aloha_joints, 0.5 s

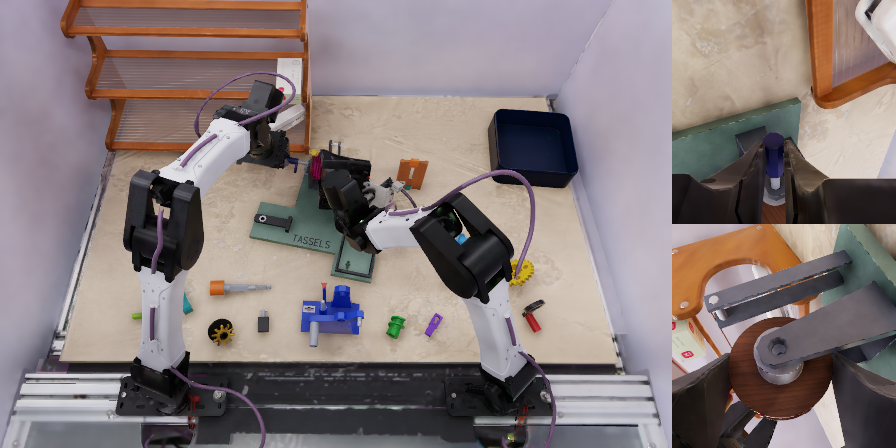R joints 42 124 69 30 35 112, 474 24 84, 93 6 -37, -37 9 -92, 70. L joints -19 124 104 -46 -9 -97, 493 122 92, 43 0 -90, 89 -18 42, 14. Camera -154 12 966, 48 -1 -88, 0 -100 1
[-0.336, 2.159, 1.820, -0.803, -0.149, -1.690, 0.15, 0.725, 2.167, 1.199, 0.521, 0.610, 1.950, 0.78]

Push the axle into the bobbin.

[-0.305, 2.147, 1.777, -0.747, -0.065, -1.651, 0.00, 0.725, 2.167, 1.199, 0.522, 0.611, 1.948, 0.32]
